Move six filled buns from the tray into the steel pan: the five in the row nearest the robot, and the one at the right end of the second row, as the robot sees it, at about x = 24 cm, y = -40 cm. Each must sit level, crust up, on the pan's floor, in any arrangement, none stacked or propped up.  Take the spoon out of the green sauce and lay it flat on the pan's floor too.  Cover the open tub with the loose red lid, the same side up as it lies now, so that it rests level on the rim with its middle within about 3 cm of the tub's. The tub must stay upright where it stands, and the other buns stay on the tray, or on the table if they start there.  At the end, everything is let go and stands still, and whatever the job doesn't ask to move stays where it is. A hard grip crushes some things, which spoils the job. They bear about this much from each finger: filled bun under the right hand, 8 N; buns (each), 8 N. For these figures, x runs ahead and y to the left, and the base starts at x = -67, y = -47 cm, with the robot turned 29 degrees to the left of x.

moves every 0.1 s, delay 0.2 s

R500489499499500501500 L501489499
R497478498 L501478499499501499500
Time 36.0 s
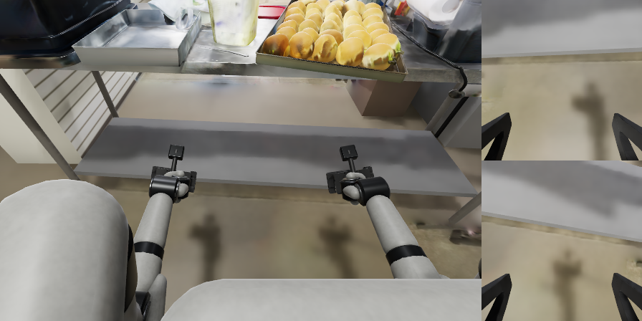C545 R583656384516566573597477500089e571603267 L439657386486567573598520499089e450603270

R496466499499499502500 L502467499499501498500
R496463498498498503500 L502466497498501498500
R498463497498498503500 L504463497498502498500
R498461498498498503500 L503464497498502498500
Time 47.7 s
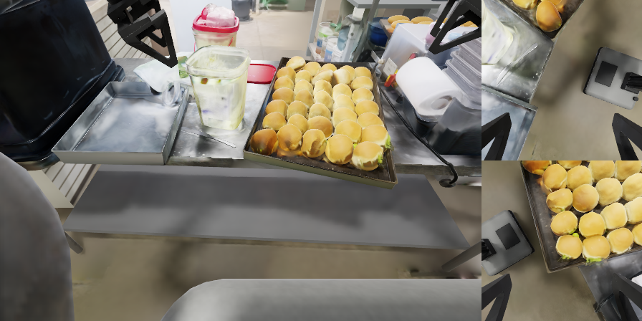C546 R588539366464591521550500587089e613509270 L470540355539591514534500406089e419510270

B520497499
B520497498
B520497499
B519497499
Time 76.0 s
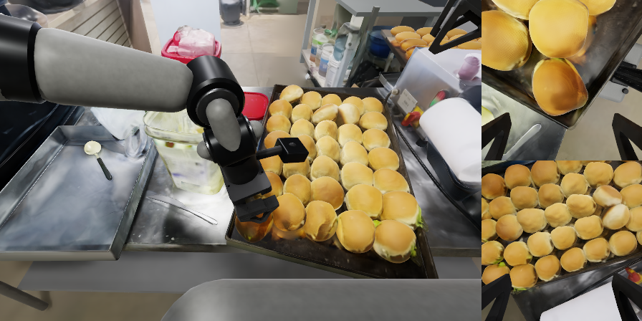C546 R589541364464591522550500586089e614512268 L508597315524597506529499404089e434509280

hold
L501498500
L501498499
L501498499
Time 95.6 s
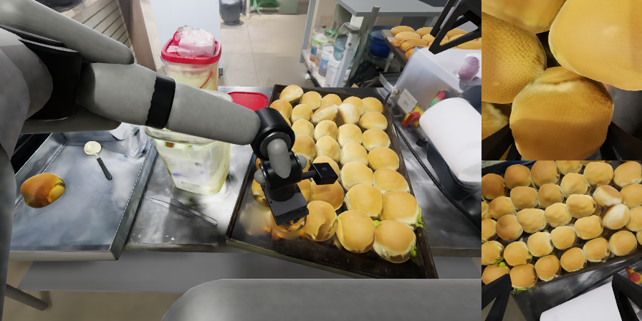C546 R589541364464591522550500586089e614512268 L527619322524597506525499403059e453524299

L500499500500500500495
L500499499500500500495
L500500499500500500495
L500500501500500500509
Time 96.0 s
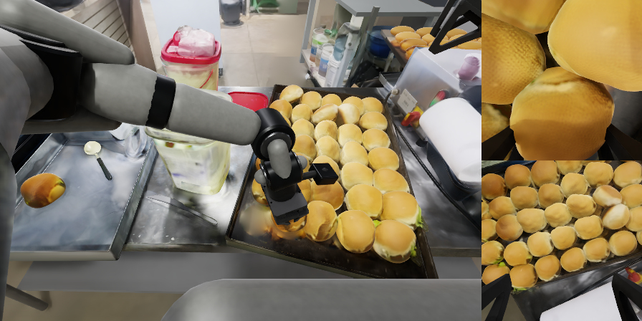C546 R589541364464591522550500586089e614512268 L527619322524597506525499403056e453524299

L500487501
L500474499
L499464501
L500459504
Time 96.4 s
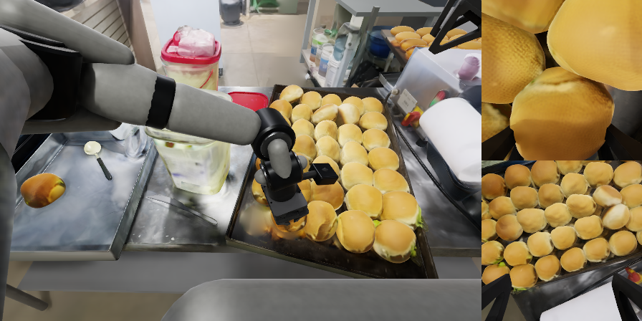C546 R589541364464591522550500586089e614512268 L527618321524597505525499403056e453523299

L499460502
L499460501
L499475502
L498489502
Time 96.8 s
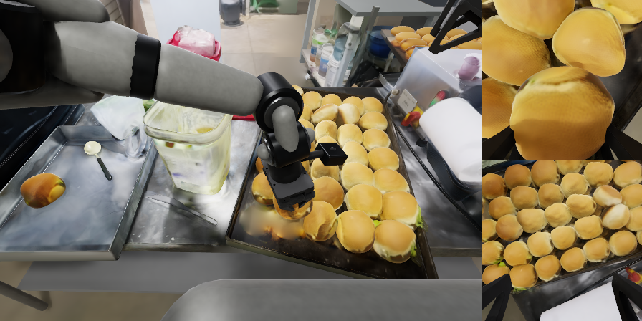C546 R589541364464591522550500586089e614512268 L528603322524597505525499403056e451515296

L499498499
L499499499
L499499499
L499498499
L499498499
L500499499
hold
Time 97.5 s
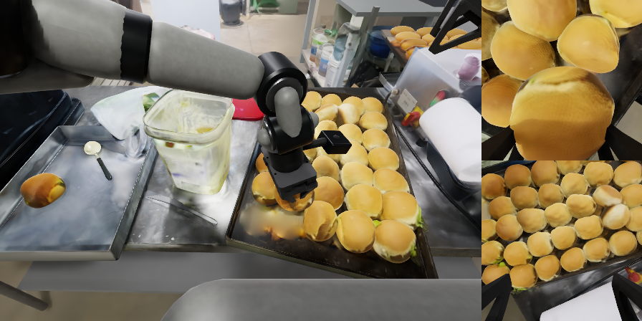C546 R589541364464591522550500586089e614512268 L527599323524597506525500403056e450511294

hold
L487499497
L474499494500501500500
L465498496
L462499498502500500500
L464498497
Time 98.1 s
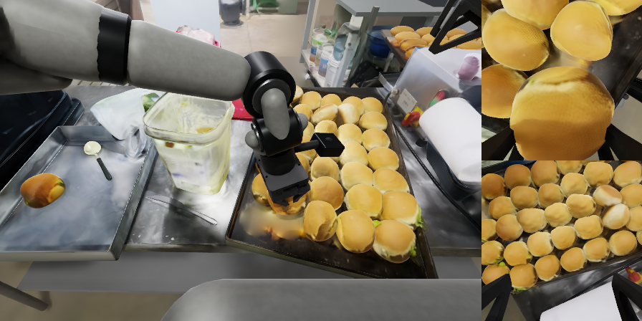C546 R589541364464591522550500586089e614512268 L522598320524597504524498403056e446510290

L463498496501501499500
L464497496
L463497497502501500500
L464498496
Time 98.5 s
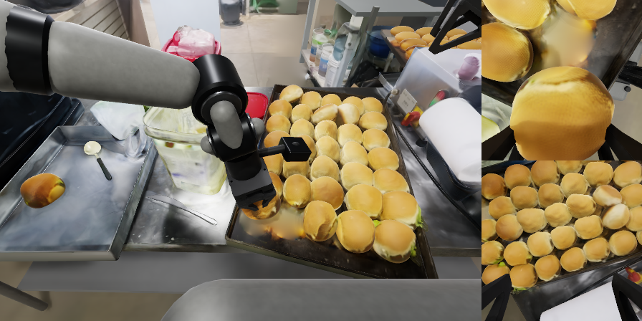C546 R589541364464591522550500586089e614512268 L508598317525597504523498403056e436507280

L464498496
L464497496501501500500
L464497496
L464497497
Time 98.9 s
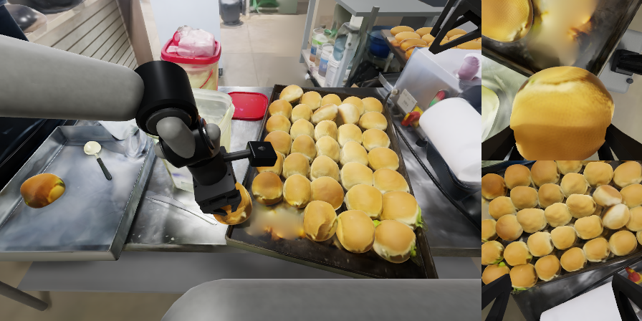C546 R589541364464591522550500586089e614512268 L494598315525597504521499402056e429504266

L464498497501501500500
L464498501
L463498505501501500500
L462498511502501500500
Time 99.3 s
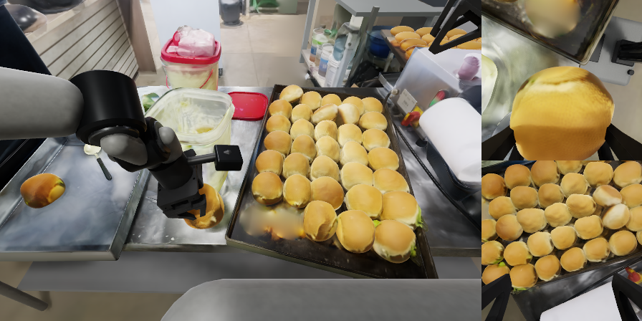C546 R589541364464591522550500586089e614512268 L480598312526597503519498402056e425502253

L461499512
L463500512501501500500
L463500511
L463500512500502501500
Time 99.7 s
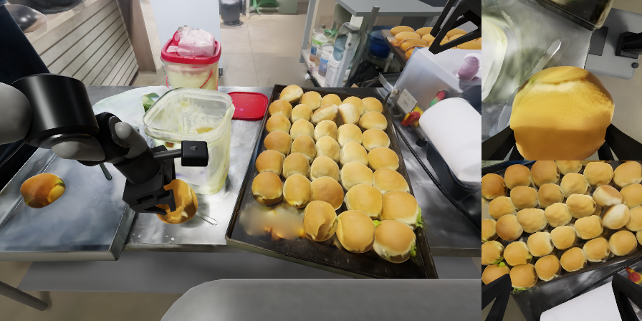C546 R589541364464591522550500586089e614512268 L467597316527596504518499402056e423502246

L464501512
L464501512
L465501512501501500500
L464499514501502500500
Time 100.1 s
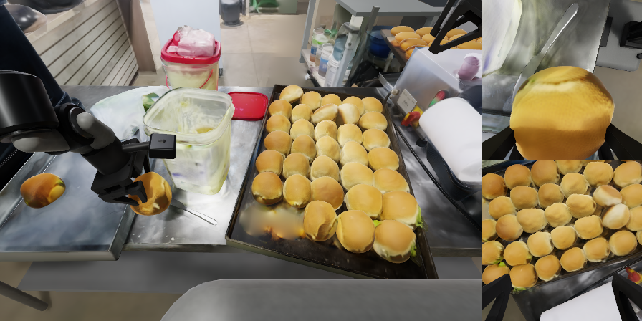C546 R589541364464591522550500586089e614512268 L453598320526596503516499401056e423503244

L464500513
L464501513e494507506
L465501513500502501500e494507508
L465503510
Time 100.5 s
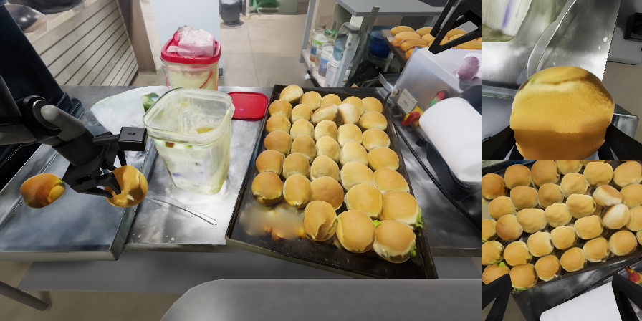C546 R589541364464591521550500586089e614512268 L439597326527596504515500401056e422504246

L462505508499501501500
L465503511
L468500515501503501500
L468502513
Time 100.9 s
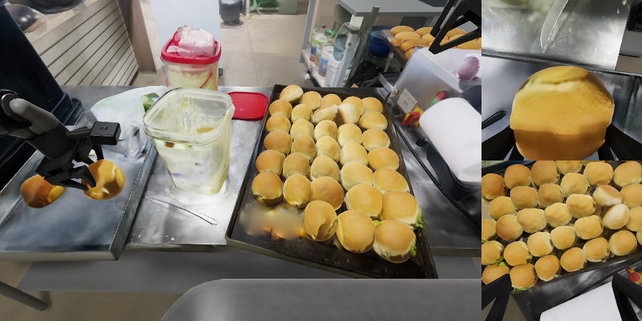C546 R589541364464591522550500586089e614512268 L426598330527596503514499401056e420506249

L467503511
L466503511499502500500
L466503511
L470512510499502501500
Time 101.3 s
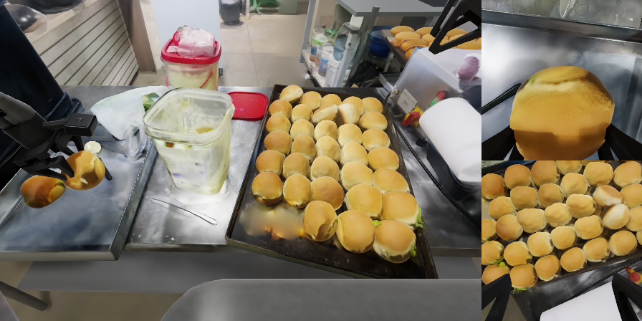C546 R589541364464591522550500586089e614512268 L413597336526596504512501401056e420509255

L474521509
L486531504
L495534500499502500500
L499525499
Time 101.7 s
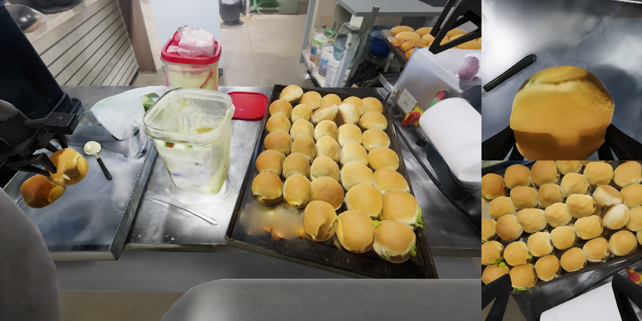C546 R589541364464591522550500586089e614512268 L401601340526597503511500401056e420515263

L500519502
L499516502
L498514502
L500513500
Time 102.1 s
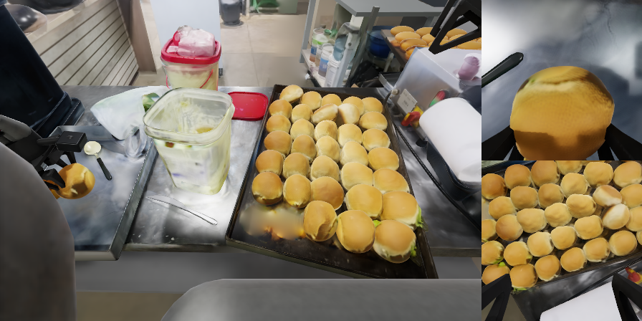C546 R589541364464591522550500586089e614512268 L400611340526596501509499400056e419520268

L499509500
L499506501
L498506502
L499508501
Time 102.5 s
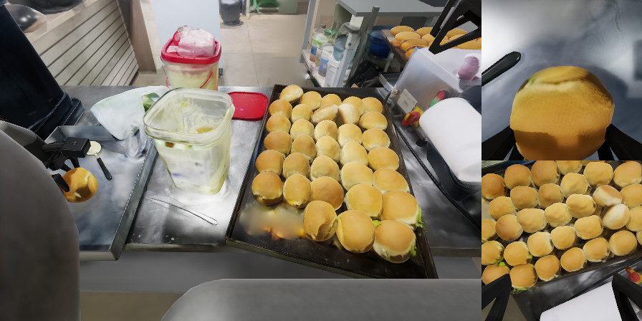C546 R589541364464591522550500586089e614512268 L400615340526596501509499400056e419523269

L499508501e497507501
L499508501e497507500
L499506498
L498505496499500501517
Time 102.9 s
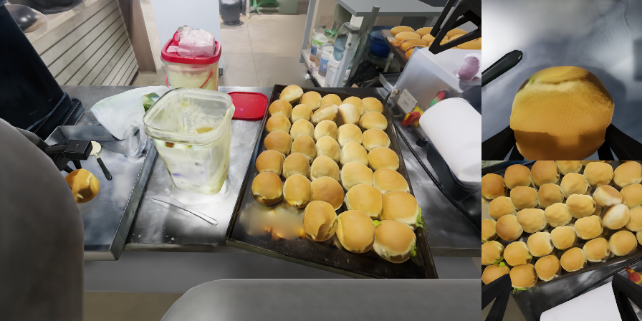C546 R589541364464591522550500586089e614512268 L400618341526596502509500400056e419524270

L498501499500500501517
L498500500500500501511
L498500500
L498500499
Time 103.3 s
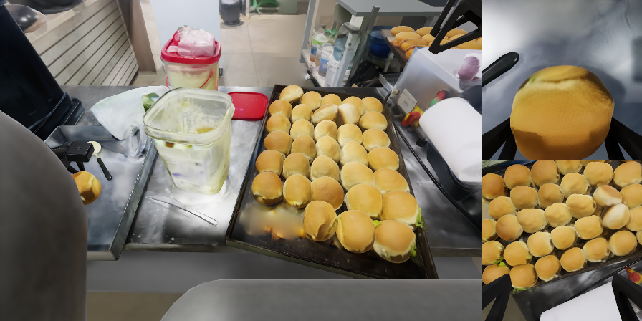C546 R589541364464591522550500586089e614512268 L401619340527596502509499400071e419525270

hold
hold
hold
hold
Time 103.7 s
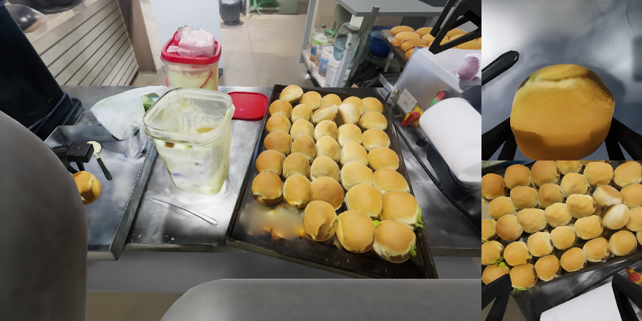C546 R589541364464591522550500586089e614512268 L400619340526597502509499400071e419525270

hold
L500485500500500500507
L499471500500500500507
L500460501500500499511
L500459501500500499508
L509464496500501500510
L517468493500501500506
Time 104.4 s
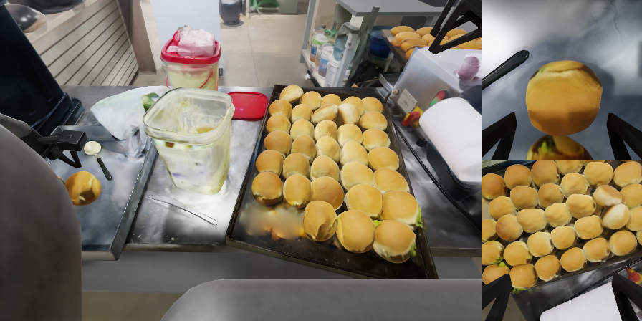C546 R589541364464591522550500586089e614512268 L400609341526597502508500400081e419520266

L526476489500502499505
L529483487501503499500
L533493485500503499500
L534496486500502499500
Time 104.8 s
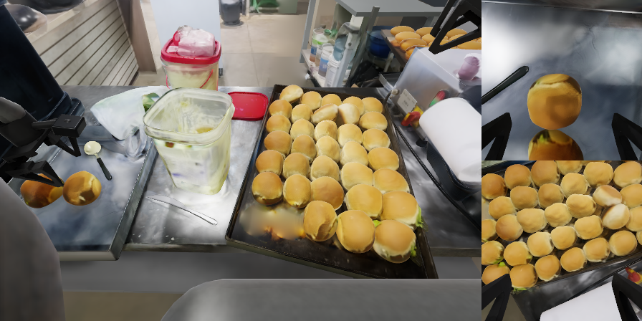C546 R589541364464591522550500586089e614512268 L407599337526597501506499400089e419513259

L534496487501503500500
L533496486501503500500
L532496486501503500500
L531496485
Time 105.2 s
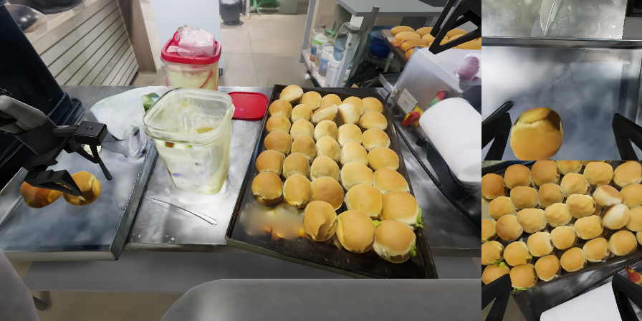C546 R589541364464591522550500586089e614512268 L422598331526596499501499400089e419509252

L532497485500503500500
L532497486500503500500
L533497486500503500500
L533497485500503500500
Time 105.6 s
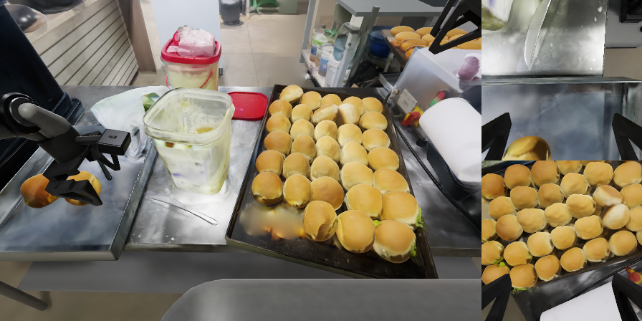C546 R589541364464591522550500586089e614512268 L435598325526596498498499400089e420506246

L533498486501503500500
L533498486501503500500
L533498487500503500500
L533498488500503500500
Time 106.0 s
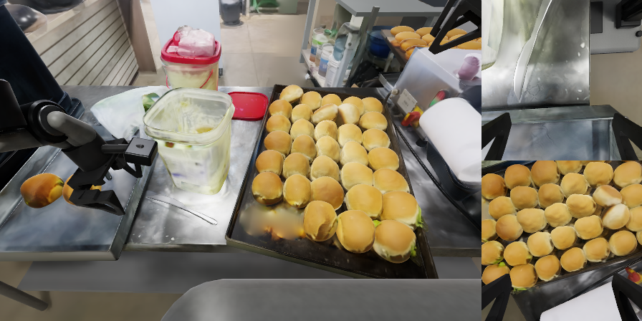C546 R589541364464591522550500586089e614512268 L448598319526596497494499400089e420505243

L535498489500504500500e497502501
L537499489500504500500e497503504
L536500490499503499500
L535502491499503499500
